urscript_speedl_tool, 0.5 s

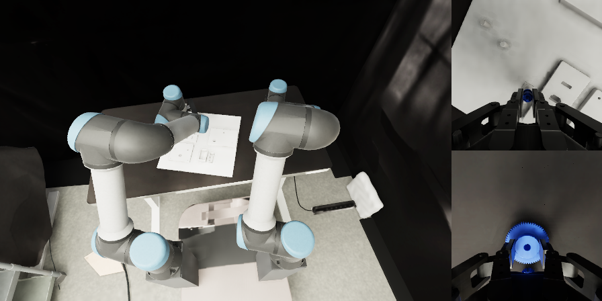R 213 1041 806, 0 100 0, 99 0 -15, 31. L -239 1025 800, 3 99 12, 37 10 -92, 12. Camera 1076, -2 85 53, 100 2 0

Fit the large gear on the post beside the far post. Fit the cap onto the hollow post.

speedl(in_tool([0.000, 0.000, 0.000, 0.00, 0.00, 0.00]), a=5) # right
rq_move(255) # right
speedl(in_tool([0.002, -0.004, 0.005, -0.03, -0.01, 0.01]), a=5) # left
rq_move(255) # left
